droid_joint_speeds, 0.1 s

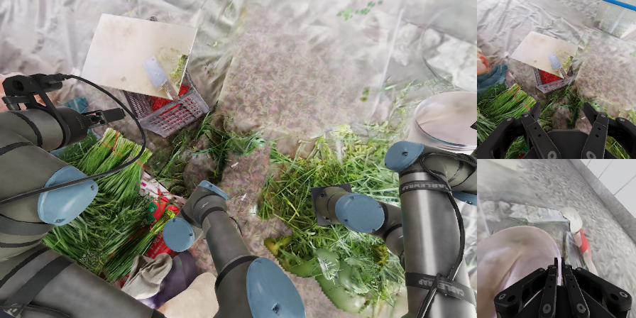R joints -116 -61 -143 -39 53 13, 172 -715 434, 6 -72 -70, -77 -48 43, 8. L joints -45 -54 -111 -84 72 40, 373 365 615, 48 2 -87, 1 -100 -1, 88. Camera 142 -17 1049, 13 11 -99, -14 -98 -13

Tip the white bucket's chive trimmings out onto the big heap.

[0.33, 0.10, -0.19, 0.90, 0.28, -0.93, 1.00, 0.00, 0.00, 0.00, 0.00, 0.00, 0.00, 0.00]
